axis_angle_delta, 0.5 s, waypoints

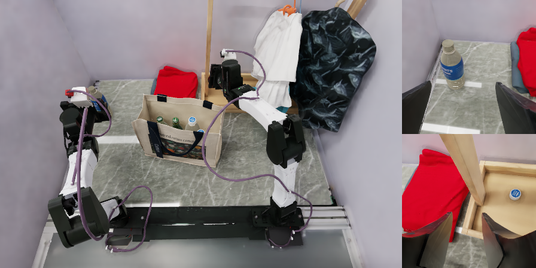R 550 -70 223, 89 28 -37, 22 -96 -19, 43. L 377 408 260, 99 13 -10, 13 -99 -1, 87. Camera -175 13 970, 51 -2 -86, -1 -100 2

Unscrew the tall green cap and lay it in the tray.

right position: -14.0 10.9 8.5; rotation: -0.09 -0.08 0.99 41.3; gripper: 4.3
left position: -10.9 -8.7 9.8; rotation: -0.05 0.08 -1.00 29.4; gripper: 8.7
